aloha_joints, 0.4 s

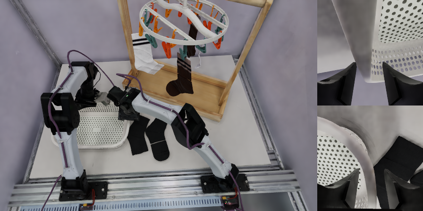R joints 53 136 120 -55 12 55, 316 113 56, 36 15 -92, -3 -99 -17, 45. L joints -3 130 112 -83 -15 88, 402 360 73, -17 26 -95, -98 3 18, 46. Camera -126 -29 888, 52 -1 -85, -5 -100 -2
[-0.057, 2.277, 1.954, -1.448, -0.257, 1.534, 0.53, 0.933, 2.371, 2.094, -0.962, 0.205, 0.960, 0.52]

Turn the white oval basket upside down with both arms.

[-0.052, 2.298, 1.953, -1.446, -0.241, 1.542, 0.53, 0.935, 2.370, 2.100, -0.961, 0.204, 0.959, 0.53]
